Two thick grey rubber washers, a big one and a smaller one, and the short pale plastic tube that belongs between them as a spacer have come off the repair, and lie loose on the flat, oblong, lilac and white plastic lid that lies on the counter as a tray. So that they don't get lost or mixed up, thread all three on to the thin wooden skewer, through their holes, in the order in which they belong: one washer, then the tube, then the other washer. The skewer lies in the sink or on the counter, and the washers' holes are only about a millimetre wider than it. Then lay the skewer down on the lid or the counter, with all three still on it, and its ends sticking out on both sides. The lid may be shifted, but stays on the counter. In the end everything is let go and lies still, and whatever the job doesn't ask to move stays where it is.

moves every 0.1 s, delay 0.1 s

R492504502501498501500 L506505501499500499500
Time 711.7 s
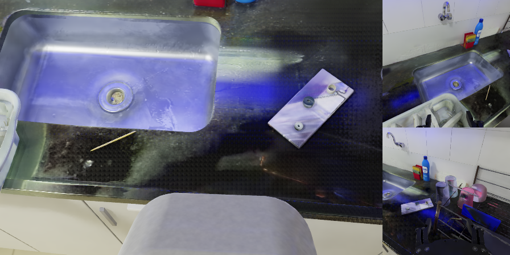C563 R608652318467528590594496535070e594680204 L374656347543560567586497448071e379630229

R485507503503496502500 L511509502498499498500
R472513505505492504500 L520517504495500498490
R463518507506490505500e484506493 L526522505494500499490
R451523509506487506500e486503493 L532526507494502499488
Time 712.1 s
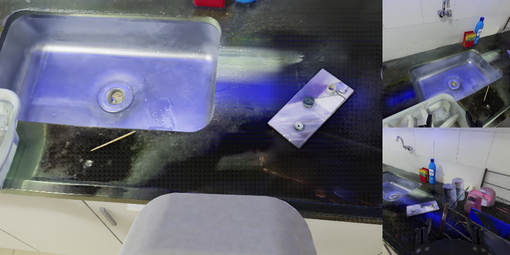C563 R599656320458520588590497544070e591683203 L380661348543563565586493450063e379631229

R445528509505484506500 L534528507494503499493
R442529511503482505494 L534528507494503500491
R441527512501482504494 L534528506494503500494
R441526517498482500492e528493516 L534527506494504500492
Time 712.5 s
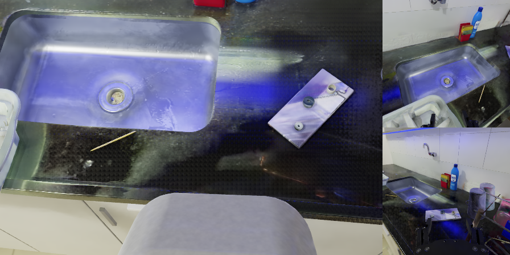C563 R580666324440514579580500561067e589684204 L391670351544567560585489448053e378631232

R442526522495483497495e541489525 L534527505494504501494
R447528529491487492493 L535526505494504502492
R453527535489491488495 L536526504494505502494
R461523537489494485494 L536525504494505503491
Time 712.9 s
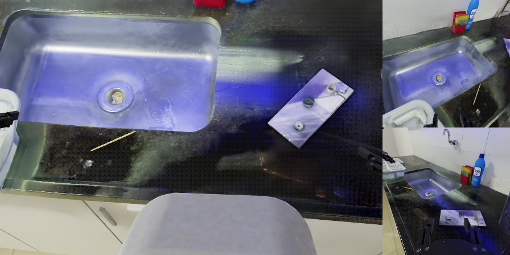C563 R557679337428528564567503574058e606679218 L405681353545573551583487445043e376633238

R467521536489496483500 L536524504494505504494
R476516532490498484495 L538523503494505504490
R482513527491499484500 L538522502494506505493
R489509523493499486500 L538520500493507507488
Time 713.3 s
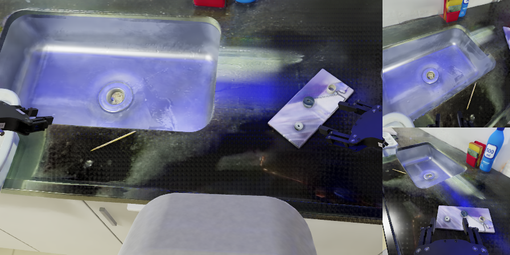C563 R548687349434550556566502575053e620670238 L417690354543579543581488442033e375636246

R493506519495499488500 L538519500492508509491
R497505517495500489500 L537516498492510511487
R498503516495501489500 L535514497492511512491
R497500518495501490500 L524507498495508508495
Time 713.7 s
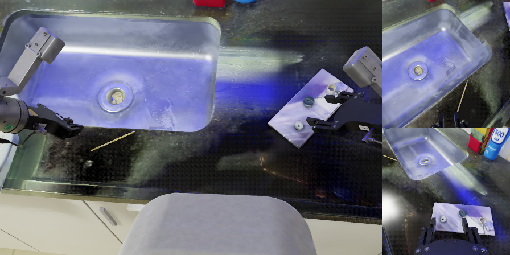C563 R546693355443566549566500575052e626657256 L430698353534589529576492435019e375640259

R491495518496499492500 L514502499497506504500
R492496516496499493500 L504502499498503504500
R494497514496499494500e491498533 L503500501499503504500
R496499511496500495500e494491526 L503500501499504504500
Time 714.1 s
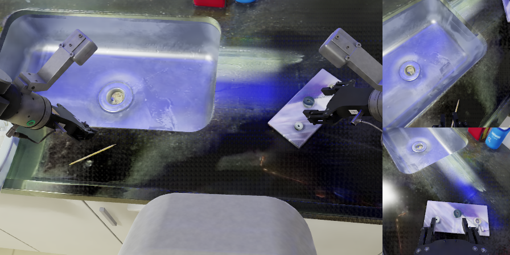C563 R544694361452577543566499575052e622664270 L435700352530593522571494430016e376640268

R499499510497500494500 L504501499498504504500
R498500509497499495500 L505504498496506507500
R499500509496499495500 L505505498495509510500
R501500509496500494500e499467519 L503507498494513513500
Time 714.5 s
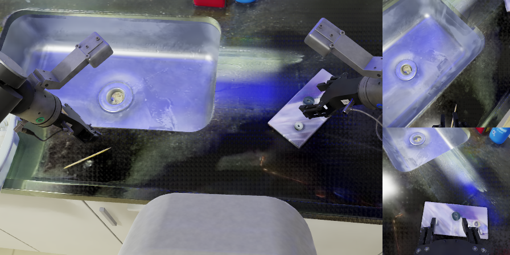C563 R543696363457583537565499576052e620659279 L437702351524596516566496425016e378634273

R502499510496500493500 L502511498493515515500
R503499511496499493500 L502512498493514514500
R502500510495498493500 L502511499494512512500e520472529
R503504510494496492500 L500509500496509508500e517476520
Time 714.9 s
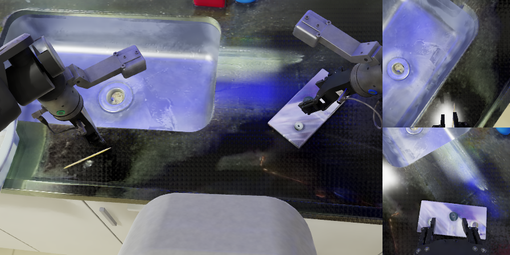C563 R543698366464589529564500577052e619648287 L438706350507600504550499413016e384625285

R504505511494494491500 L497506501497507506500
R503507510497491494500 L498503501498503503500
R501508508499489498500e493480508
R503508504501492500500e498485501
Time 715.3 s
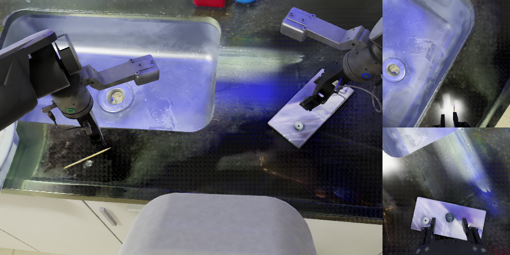C563 R544701369469593519555501584052e615639294 L438709350501600500543499410016e388619290

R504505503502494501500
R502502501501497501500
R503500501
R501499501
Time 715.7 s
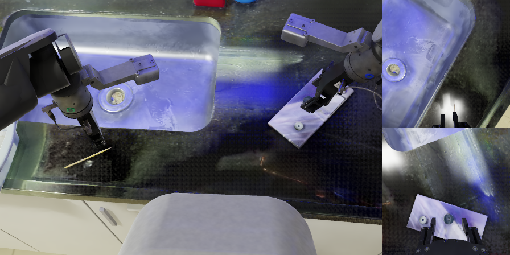C563 R544703369467593517548501588052e614636294 L438708350501600500543499410016e388619290

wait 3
L493500495
L487501489
L479503481501501500500
L473504476
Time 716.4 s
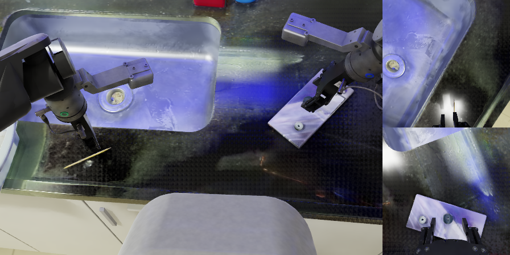C563 R545703370467593518549500587052e614636294 L434709347500600500543500410016e386620287

L478506479
L485508486500501499500
L493505492e493512489
L498501496e496509495
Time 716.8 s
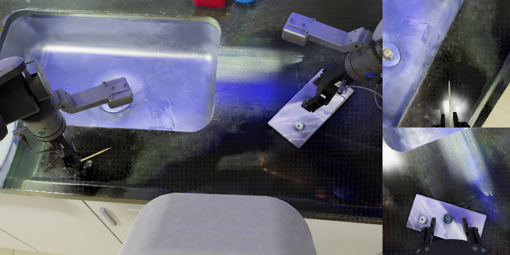C563 R545703370467593518549500587052e614636294 L425712341499600500542501409016e381622277

L502500499
hold
hold
hold
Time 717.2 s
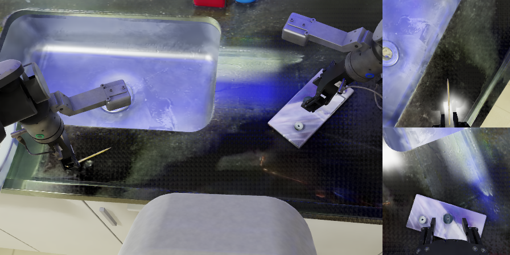C563 R545703370467593518549500587052e614636294 L425712340500600500542500409016e380624276

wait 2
L501501500
L502503499
L502504499500499500500
L501504499
L500504500
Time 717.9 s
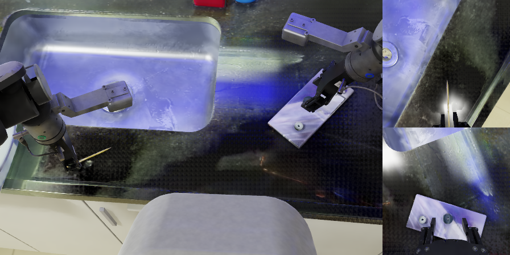C563 R545703370467593518549500587052e614636294 L426713340500600500542500409016e380625277

L500504500e498509501
L500504500e498510500
L501505499
L500500500
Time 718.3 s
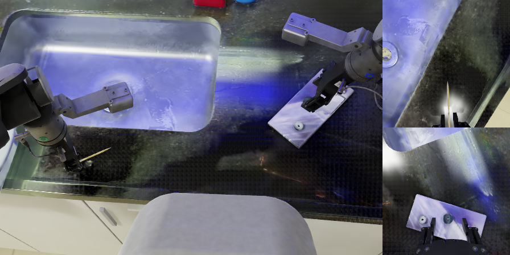C563 R545703370467593518549500587052e614636294 L426714340500600501542501409015e379627277

L500500500
hold
hold
hold
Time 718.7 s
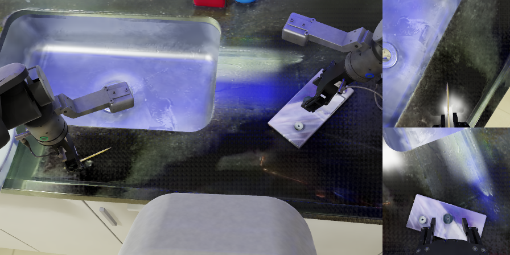C563 R545703370467593518549500587052e614636294 L426714340500600500542500409015e379627277

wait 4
R499505501500500500492 L500502500501500500494
R497511501501500500492 L500504500501500500494
R496515500500500500488 L500504499500500500493
R496516498499499500492 L500504498
R498514499499499500493 L500503498499501500495
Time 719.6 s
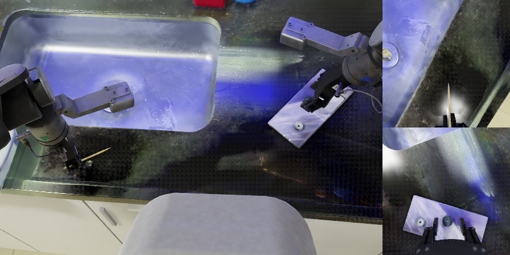C563 R544707370467593519549500587039e614638294 L426715341500600501543501410004e379627277

R500514500 L500503499
R500510500500500500483 L502495500500501499500
R499506500500500500485 L504488500501501498500
R499503499500500500470e499494501 L516480505503504491500
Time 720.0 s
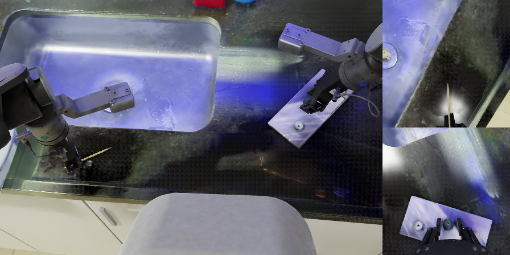C563 R544710370467593519549500587027e614639295 L427714341501600501542500409003e379628277

R499502500500500500477e499493501 L528478508505507486504
R500502499500499499479 L537480512507508481500
R499501499500500500479 L543484513507509478500
R499497499500499502479 L543490513506509478500
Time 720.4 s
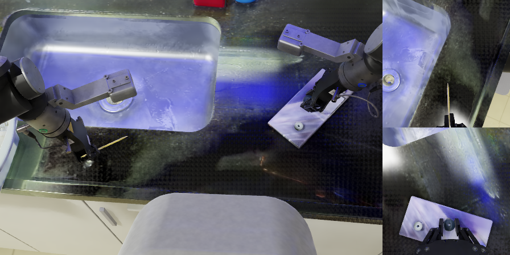C563 R544710370467593519549499587022e614637295 L439706344523597506532498405003e378629274

R499492499501498503490 L542493513506508478500
R498483500503497506490 L542495512506507478500
R494476499504496508490 L542496511505506478500
R488470496504494510490 L543497510504505478500
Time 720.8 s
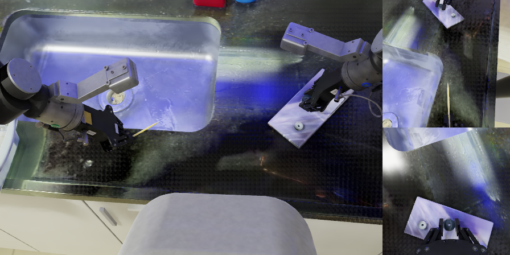C563 R542707369461590519545501589022e615637293 L458702349554583509520498402003e378632275

R481466493505492512490 L543498511504504479500
R477463490505491514490 L543497510505502479500
R475461487505491514490 L544497509505501478500e506515517
R475460487505490514490 L545496508505499478500
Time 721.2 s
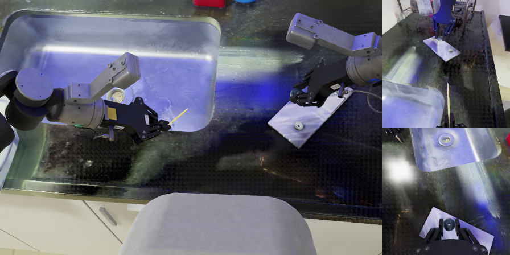C563 R533692365441579518532503595022e618636288 L479699354581558512515500401003e381635282

R475460487504489515490 L545495508504498478500
R477463490503490514490 L545493507504497478500
R478466491503491513490e500507501 L545493507505497478500
R478473494502493511490e498509505 L541494504504499481500
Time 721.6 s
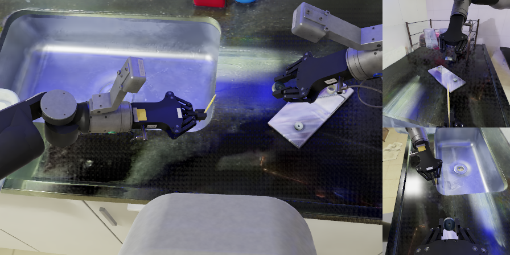C563 R523677360425565511517502599022e619637287 L497695358594527520520501402003e385642291

R478481495501494509490 L535496504503501484500
R481490498500496506490 L525496504502501488500
R485496500500498504490 L518499503501501492500
R491499501 L509499501501501496500
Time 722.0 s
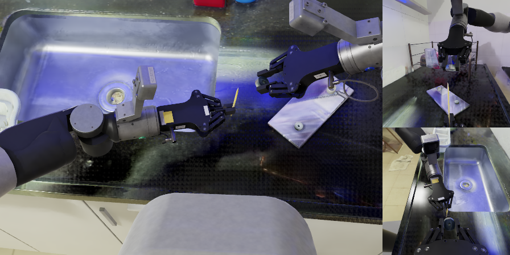C563 R515672358419558507511503599022e618639289 L508694359598510519519500402003e390648298

R497499501 L503499500
R499498501 L500498501
R499498501 L500498500
R499498501 L501498500
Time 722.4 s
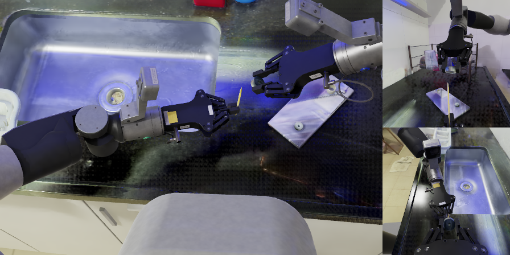C563 R515672358419558507510503599022e617639290 L508694359598509519519500402003e392649299

R499498501
hold
hold
hold
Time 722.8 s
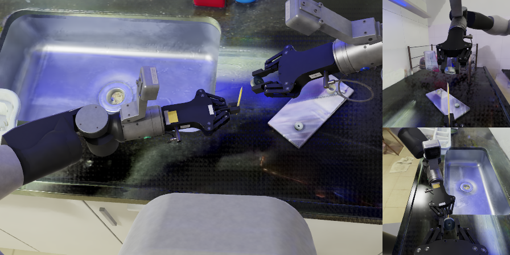C563 R515672358418557507511503599022e617639290 L508694359598509519519500402003e392649299

hold
R499501500
R497501500
R496501500
R496502500
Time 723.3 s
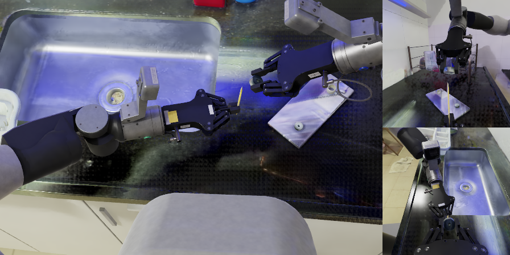C563 R514672359418557507511503599022e617639290 L509694359598509519519501402003e392649299

R498502500
R498502499
R498503499
R497503499
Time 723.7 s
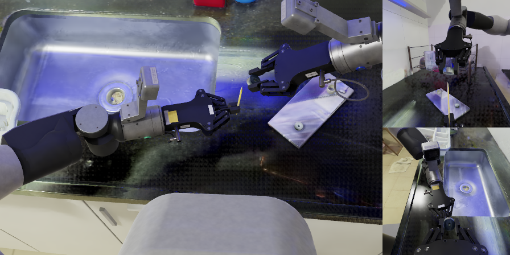C563 R513672359418557508511502599022e617639291 L509694359598509519519501402003e392649299

R496503499
R497503499
R498504499
R498504499
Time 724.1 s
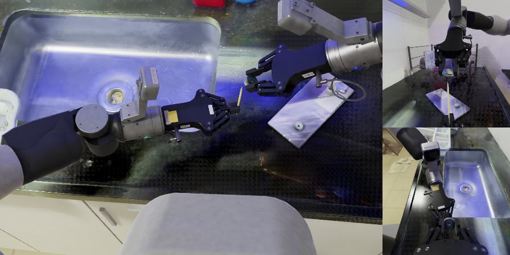C563 R512672359418557507511502599022e616639292 L509694359598509519519501402003e392649299

R497504499
R497504499
R497504498
R497504498
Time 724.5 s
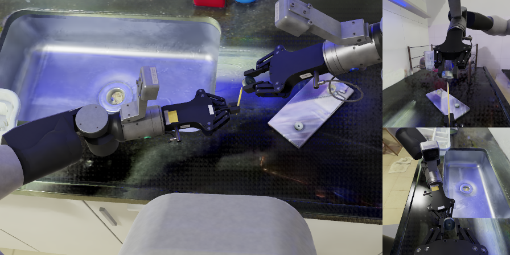C563 R511673359418557508511502599022e616639292 L509694359598509519519501402003e392649299

R497504498
R497504498
R498503498
R497503498
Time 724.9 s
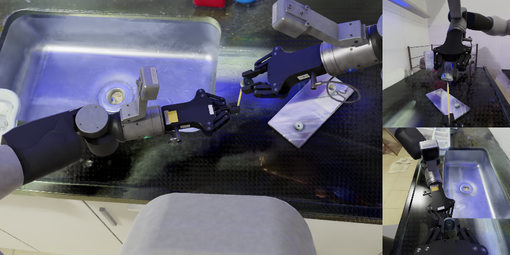C563 R510674359418557508511502599022e616640292 L509694359598509519519501402003e392649299

R497504499
R497503498
R498503499
R498503499
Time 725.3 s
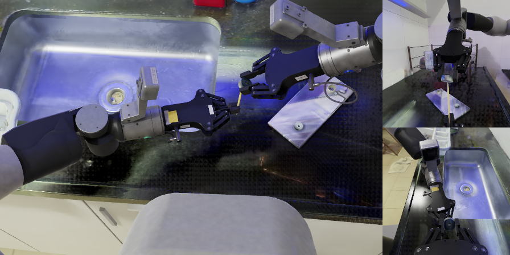C563 R509674359418557507511502599022e615640293 L509694359598509519519501402003e392649299

R498503499500500498490
R498503499
R498502499500499494490
R498503499499499490490
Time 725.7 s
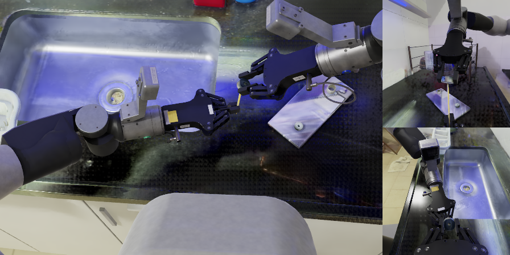C563 R509675359420559507511502599022e614639294 L508694359598509519519500402003e392649299

R498502500499500486490
R498501500499500485490
R498501500499499484490
R498502500499499484490e481487518
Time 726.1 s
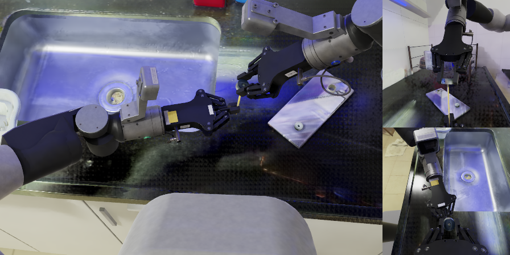C563 R508676359432573505511503599022e610634299 L508694359598509519519500402003e392649299

R498503500499499486490e482488515
R498503500499499488490
R499503500500499491490
R499502500500500495490
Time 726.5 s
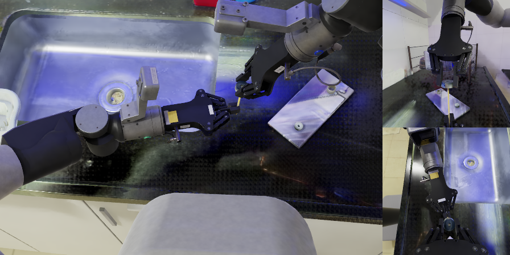C563 R508677359447585503510503599022e604629305 L508694359598509519519501402003e392649299

R500503500500500497490
R501504500500500496490
R501504500500500496490
R500502500
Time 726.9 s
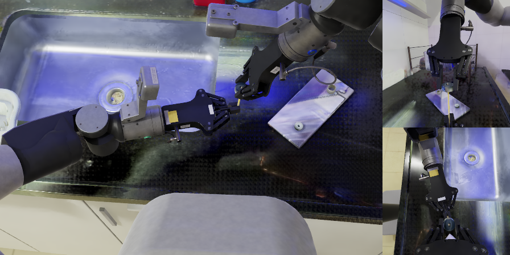C563 R508678359452588503510502599022e601627306 L509694359598508519519501402003e392649299

R501502500e498492500
R501503500500500498490e498491499
R501503500
R501504500
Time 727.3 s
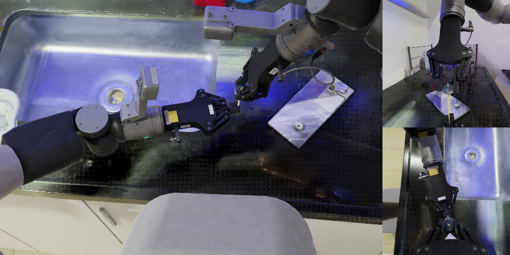C563 R508679359454589503510502599022e600625306 L509694359598508519519501402003e392649299

R501504500
R501505500
R501506500
R501506500e499496500
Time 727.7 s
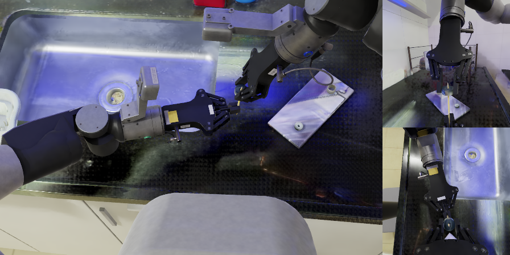C563 R508680359454589503510502599022e600624306 L509694359598508519519501402003e392649299

R501506500e499495500
R501504500
R501504500
R501505500
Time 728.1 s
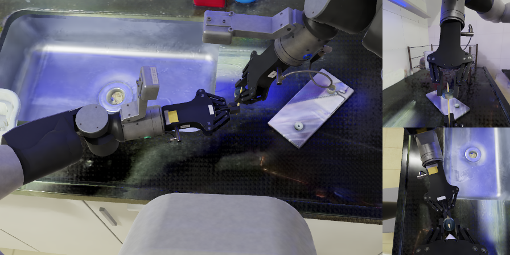C563 R508682359454589503510502599022e600624306 L509694359598509519519501402003e392649299

R501505500
R501506500
R501506500
R501506499
